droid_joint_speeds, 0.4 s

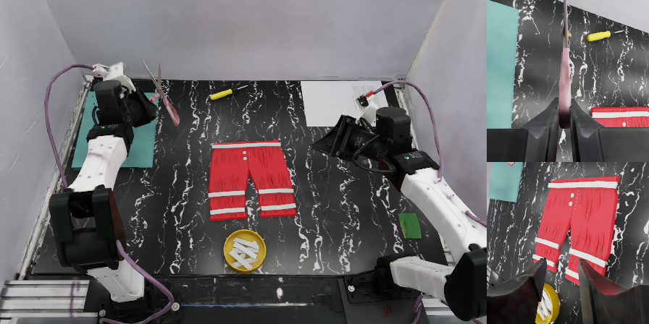R joints 8 66 48 -14 -28 31, 316 -169 207, 69 56 -46, 18 -75 -63, 34. L joints 3 95 71 -2 15 -18, 486 267 199, 88 -23 -42, -4 -91 41, 9. Camera -171 92 945, 52 -7 -85, -10 -100 2

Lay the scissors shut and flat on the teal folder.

[0.00, 0.04, 0.07, -0.14, 0.22, -0.35, 0.63, 0.13, 0.09, 0.26, -0.40, -0.09, 0.44, 1.00]
